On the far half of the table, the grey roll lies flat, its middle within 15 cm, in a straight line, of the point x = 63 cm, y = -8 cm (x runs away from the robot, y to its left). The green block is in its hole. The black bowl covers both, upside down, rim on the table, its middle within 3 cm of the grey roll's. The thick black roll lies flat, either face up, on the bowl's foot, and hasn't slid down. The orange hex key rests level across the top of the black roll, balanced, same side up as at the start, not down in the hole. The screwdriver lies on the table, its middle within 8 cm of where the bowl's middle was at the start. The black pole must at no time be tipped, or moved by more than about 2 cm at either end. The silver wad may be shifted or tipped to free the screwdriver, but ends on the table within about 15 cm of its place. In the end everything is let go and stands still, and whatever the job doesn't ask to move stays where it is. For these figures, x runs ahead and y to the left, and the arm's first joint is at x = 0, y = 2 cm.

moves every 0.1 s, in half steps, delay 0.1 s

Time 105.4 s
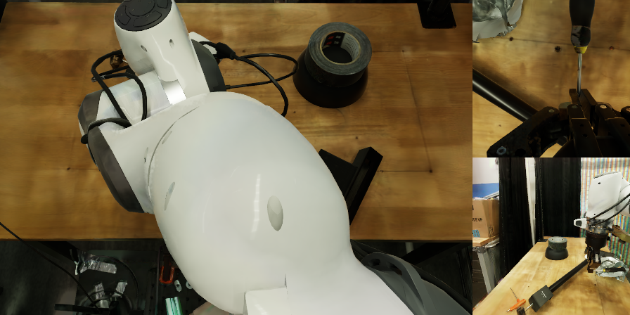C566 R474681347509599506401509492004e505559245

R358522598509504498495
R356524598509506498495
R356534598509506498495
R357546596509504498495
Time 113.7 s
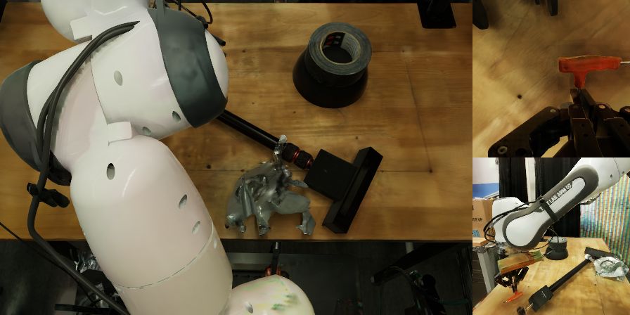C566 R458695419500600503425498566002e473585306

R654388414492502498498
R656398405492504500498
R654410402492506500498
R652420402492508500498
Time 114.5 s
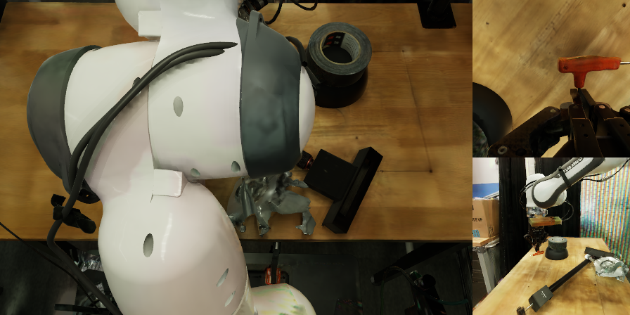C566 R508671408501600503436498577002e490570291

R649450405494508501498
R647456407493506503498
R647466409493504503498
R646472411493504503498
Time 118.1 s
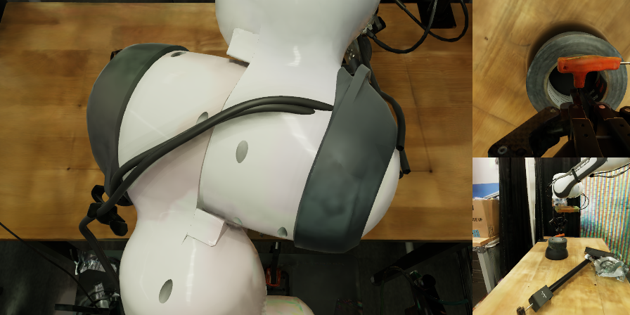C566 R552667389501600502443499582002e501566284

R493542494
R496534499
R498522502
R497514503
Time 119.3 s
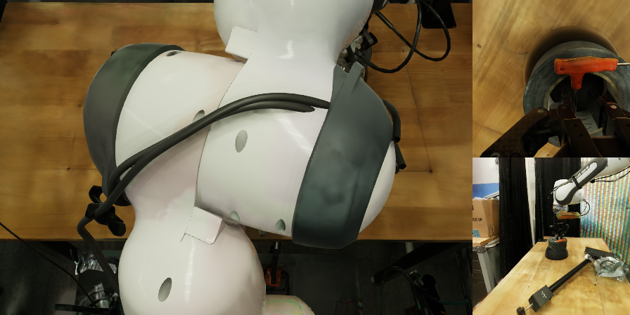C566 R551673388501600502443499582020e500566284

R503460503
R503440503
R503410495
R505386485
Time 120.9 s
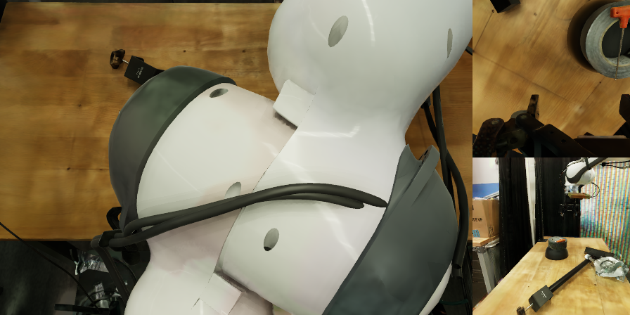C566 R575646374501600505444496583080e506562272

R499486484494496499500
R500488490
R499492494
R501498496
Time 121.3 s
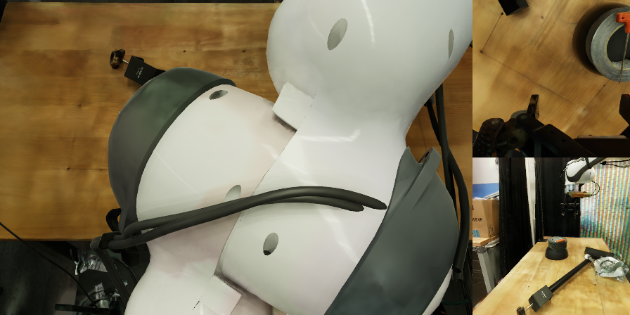C566 R575645373501600503443499582080e506562272

hold
hold
hold
hold
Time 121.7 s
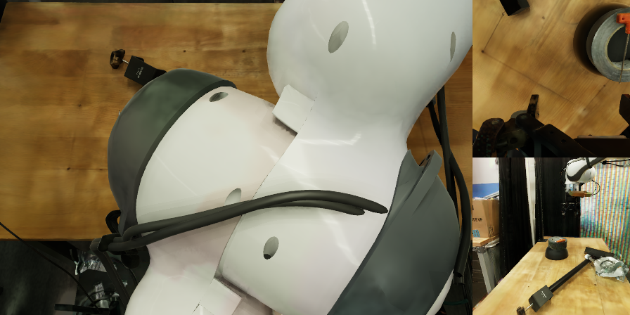C566 R575644372501600502443499582080e506562271

hold
hold
hold
hold
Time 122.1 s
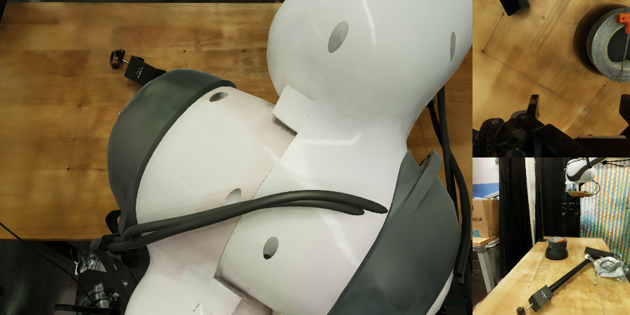C566 R575644372501600502443499582080e506562271

hold
hold
hold
hold
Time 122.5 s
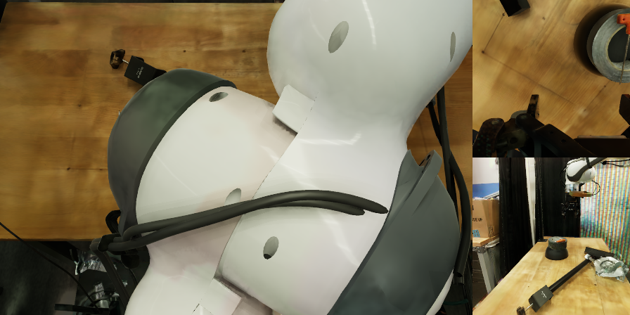C566 R575644372501600502443499582080e506562271

hold
hold
hold
hold
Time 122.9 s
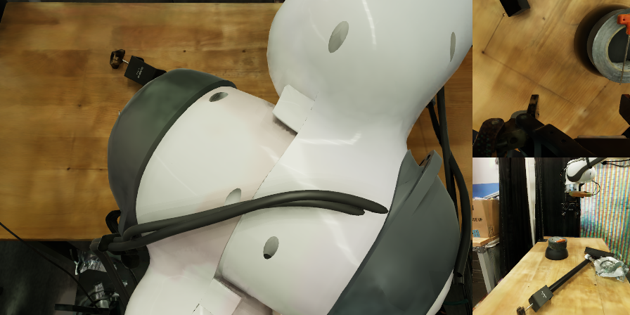C566 R575645372501600502443499582080e506562271

done
